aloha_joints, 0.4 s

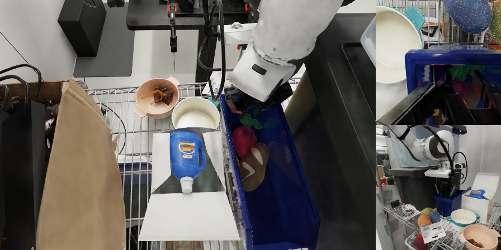R joints 13 52 -10 -79 10 130 -6, 729 80 115, 0 1 -100, -12 99 1, 32. Camera 994 -61 571, -45 0 -89, -1 100 1
[0.228, 0.900, -0.167, -1.374, 0.174, 2.269, -0.108, 0.36]

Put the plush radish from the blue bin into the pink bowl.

[0.235, 0.914, -0.170, -1.381, 0.170, 2.289, -0.102, 0.82]
